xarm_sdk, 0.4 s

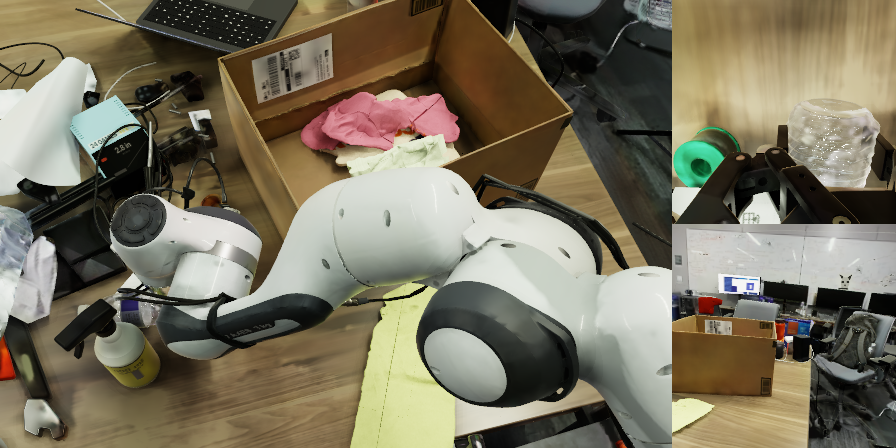R 548 511 42, 13 -2 -99, -99 8 -13, 59. Camera 93 372 996, 50 -11 -86, -23 -97 0
arm.set_servo_cartesian([547.5, 510.8, 41.7, -172.3, -0.3, -94.9])
arm.set_gripper_position(573)

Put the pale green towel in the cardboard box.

arm.set_servo_cartesian([524.6, 510.6, 41.6, -177.9, -0.2, -102.1])
arm.set_gripper_position(186)
